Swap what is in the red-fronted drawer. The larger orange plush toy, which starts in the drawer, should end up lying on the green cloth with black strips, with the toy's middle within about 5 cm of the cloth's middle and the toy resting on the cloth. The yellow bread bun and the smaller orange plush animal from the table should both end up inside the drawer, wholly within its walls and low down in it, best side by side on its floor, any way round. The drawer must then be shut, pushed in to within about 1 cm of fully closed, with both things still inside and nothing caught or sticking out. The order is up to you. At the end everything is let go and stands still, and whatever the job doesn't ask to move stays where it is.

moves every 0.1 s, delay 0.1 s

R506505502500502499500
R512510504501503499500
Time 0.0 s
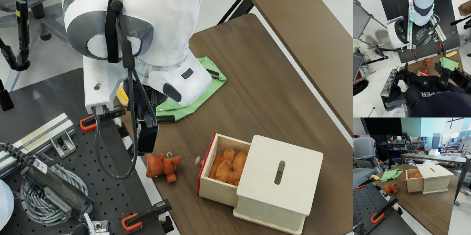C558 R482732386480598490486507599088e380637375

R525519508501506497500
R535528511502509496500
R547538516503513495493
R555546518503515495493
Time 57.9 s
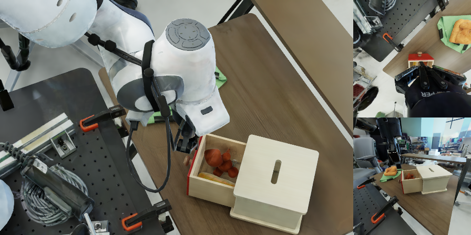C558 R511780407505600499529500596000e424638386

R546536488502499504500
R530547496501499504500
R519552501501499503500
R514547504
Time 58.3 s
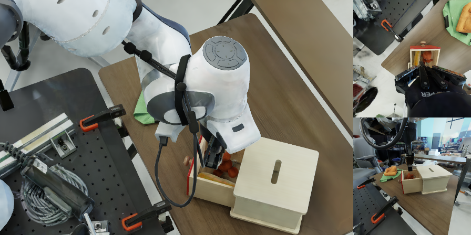C558 R521786402502600499529501596000e435642387

R512541505
R511532505
R511526505
R510519505
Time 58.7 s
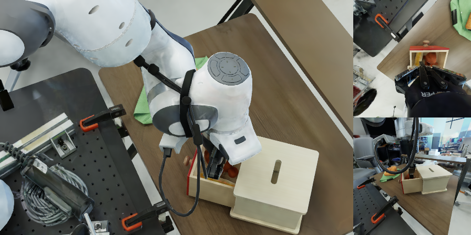C558 R522796402500600498529502596000e442646390

R510514505
R509510505
R509509505
R508509505
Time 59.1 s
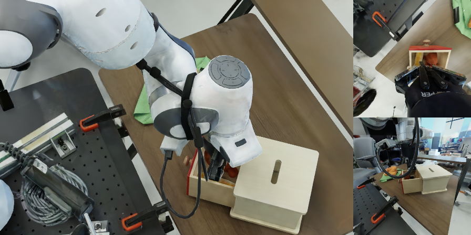C558 R522798402501600498529502596000e444648390

R508509505
R507509504
R505507502
R503504500
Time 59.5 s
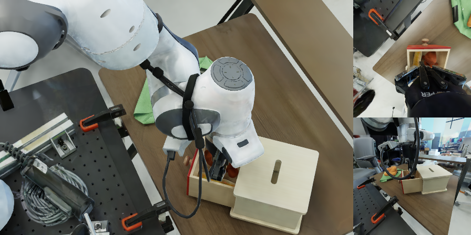C558 R524799404501600500528500596000e446649391

hold
hold
R499497500
R499497501
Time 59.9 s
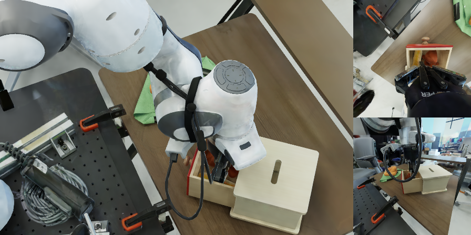C558 R525801404501600500528500596000e447650391

R498498500
R498498500
R498498500
R498498500
R498498500
R498498500
R498498500
R498498500
R498498500
R498499500
R498499500
R498500500
hold
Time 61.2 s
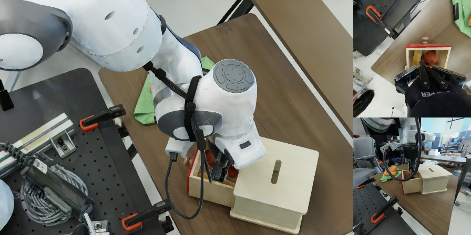C558 R525800404501600500528499596000e447649391

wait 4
R501499503
R503497505
R504496508
R506495510
R506494511
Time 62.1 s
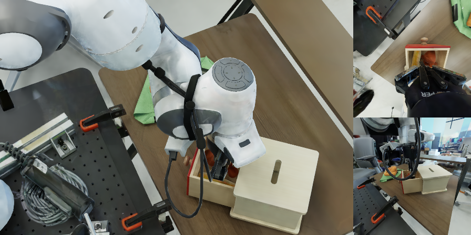C558 R525800405501600500528499596000e446649391

R507494512
R508495511
R508495511
R508496510
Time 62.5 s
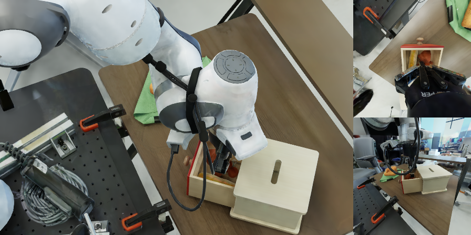C558 R526798408502600501527499596000e446649392

R508496510
R507497507
R505499504
R504500502
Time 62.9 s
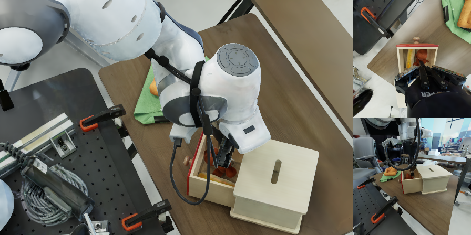C558 R527797410502600501528499596000e446649392

R503501501
R503501501
R503501501
R504501501
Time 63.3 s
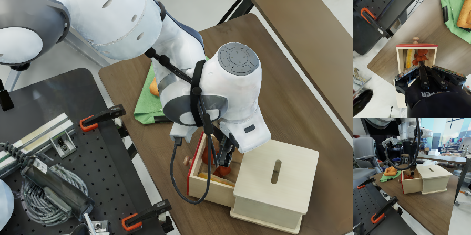C558 R527796410501600501528499596000e446649392

R503501500
R503502500
R502503499
R501504498
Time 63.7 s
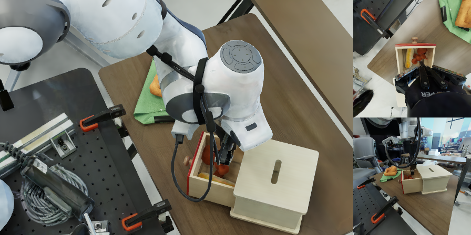C558 R527796411501600501529499596000e446649392

R501504498
R501503498
R502501498
R502500499
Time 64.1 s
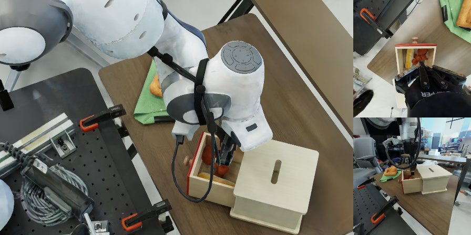C558 R527797411500600500529500596000e446649393

hold
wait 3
R499492500
R499484500
R490472497
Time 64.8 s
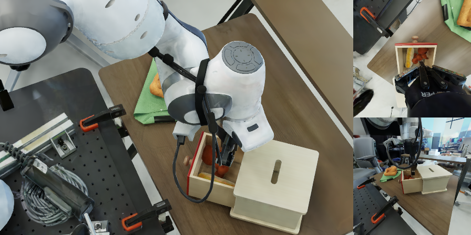C558 R528797410501600500528500596000e446649393

R481460495500500499500
R461459495500500498500
R442462497500500497500
R426475505499500497500
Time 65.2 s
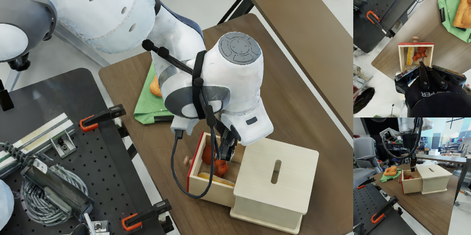C558 R526789410502600499528500596000e440645391

R419485512499500496500
R424503515500500495500
R431516515501500495500
R453532509501500496500
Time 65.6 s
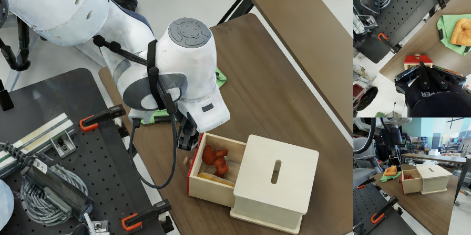C558 R507787413505600497528501596000e428639389

R472543504
R488545501
R498546499
R502537499
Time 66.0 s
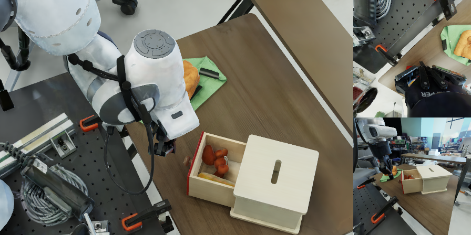C558 R497798414507600498528500596000e431641391

R504527500
R505515501
R505507502
R504502502
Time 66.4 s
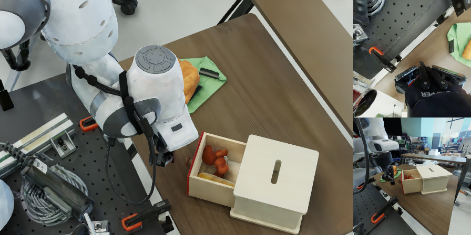C558 R497806414507600497528501596000e439645394

R503500501
R502499501
hold
hold
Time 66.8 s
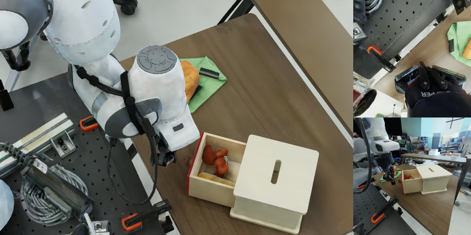C558 R498806414507600498528500596000e440646395

hold
hold
hold
hold
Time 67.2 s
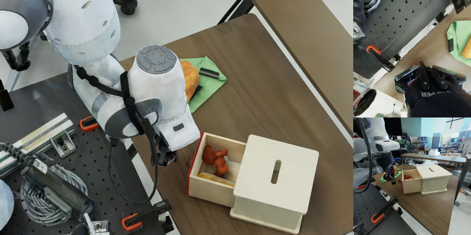C558 R498806414508600498528500596000e440646395

R505501498
R512500496500500499500
R523500493499500498500
R531500491499500497500
R537501489499500496500
R540502488498499496500
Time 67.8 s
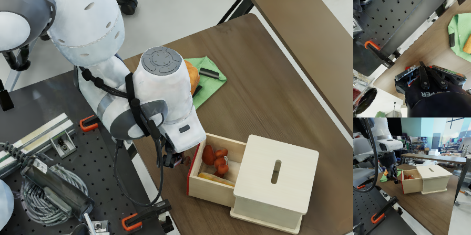C558 R503805413510599498529499596000e441646395

R542503487498499496500
R543503487498498496500
R543503487498498495500
R543502487498498495500
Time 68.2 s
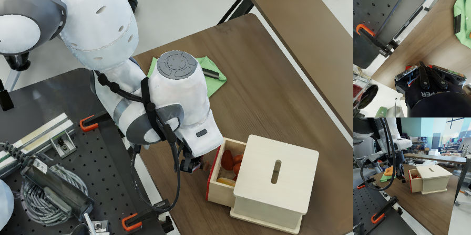C558 R514805410515599496531499595000e445649396

R538502488499497496500
R533502490499497497500
R528502492499497499500
R524502493
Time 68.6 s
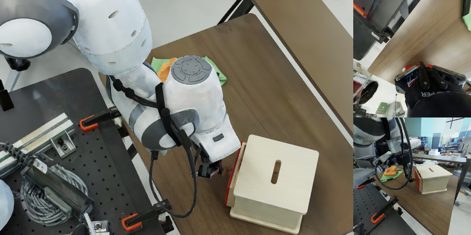C558 R524806407519598495530499595000e448652396

R521502494
R517501495
R512501497
R507501498
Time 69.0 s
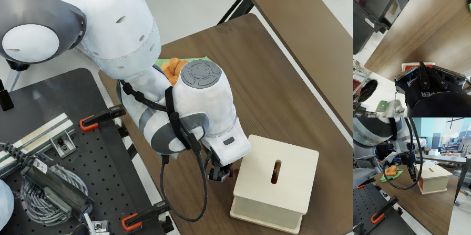C558 R529806405520598495530499595000e451653395

R505500499
R504500499
R504499499
R504499499
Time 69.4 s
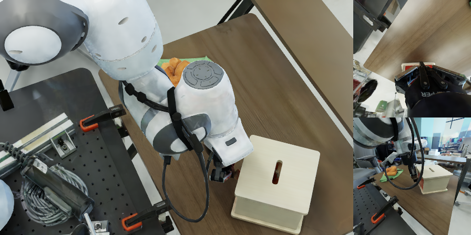C558 R530806405520598495529499596000e451654395

R504499499
R503499499
hold
hold
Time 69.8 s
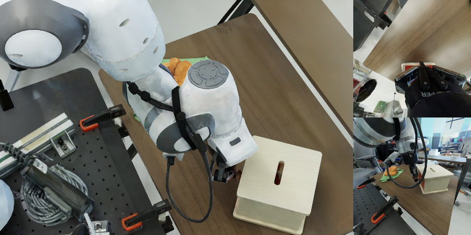C558 R531806405519598495528500596000e452654394

hold
hold
hold
R491498503500500500514
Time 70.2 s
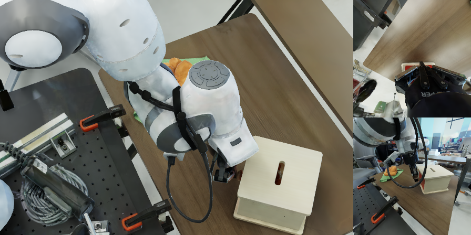C558 R531806405519598495528500596000e452654394

R483495506501500501512
R474481508501500502534
R467468510501501503524
R466446508501501504540
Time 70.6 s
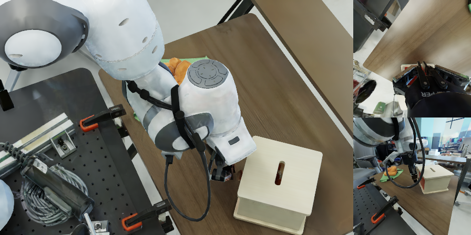C558 R529806406518598495528500596018e450652394

R468429506502501505540
R471427504502500505540
R473432500502500504540
R476450497501500502536
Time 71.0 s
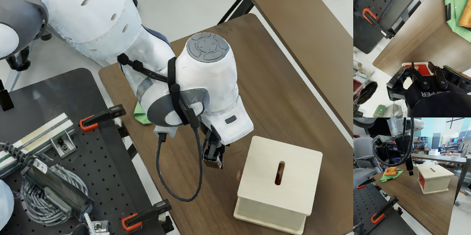C558 R524789409513599496529500596057e438644390

R479467496501500502526
R482483496500500501517
R485493497500500501507
R488498497
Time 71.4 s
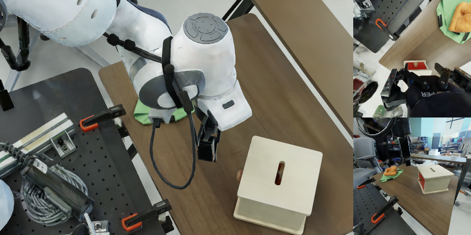C558 R521779409511599497528499596088e428639387

R489499497
R490498497
R491497497
R492497497
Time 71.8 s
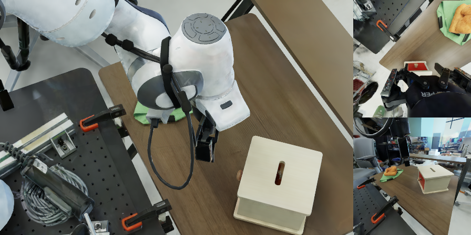C558 R520779409510599497528500596088e428639387

R495496498
R497497499
R499498499
hold
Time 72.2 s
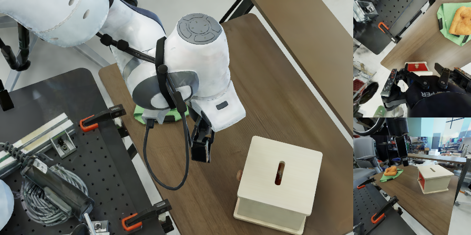C558 R518778409511599497529500596088e426638386

hold
hold
hold
hold
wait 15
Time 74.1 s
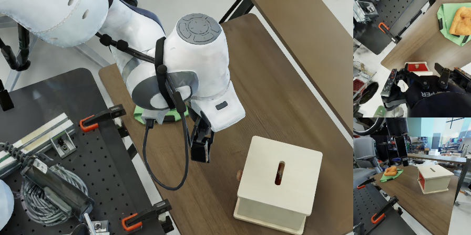C558 R518779408511599497529500596088e426638386

hold
hold
hold
hold
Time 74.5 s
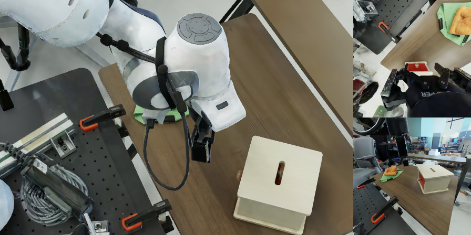C558 R518779408511599497528500596088e426638386

hold
hold
hold
hold
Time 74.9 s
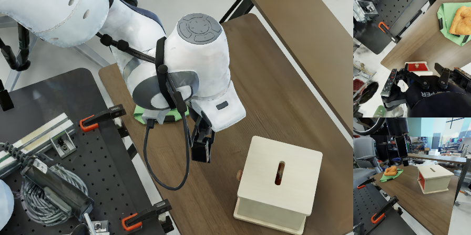C558 R518779408511599497528500596088e426638386

hold
hold
hold
hold
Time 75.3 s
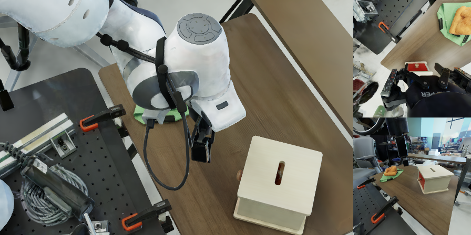C558 R518779408511599497528500596088e426638386

done
